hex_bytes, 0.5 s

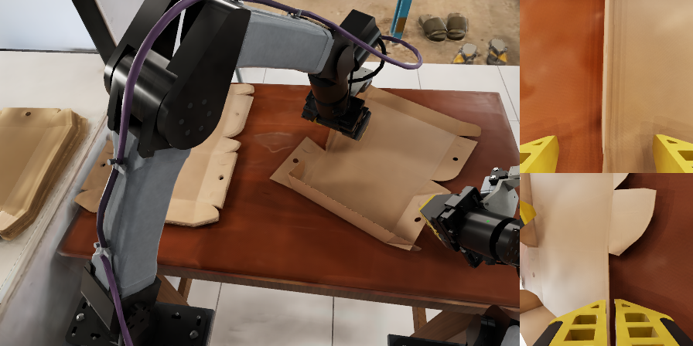R 229 512 277, -34 65 68, 54 73 -42, 1. L 113 520 481, 22 94 28, 82 -2 -58, 59. Camera 542, -6 81 58, 100 8 0

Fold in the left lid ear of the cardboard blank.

800800800800800800FFFA4976C6B87DB8117FB5C0
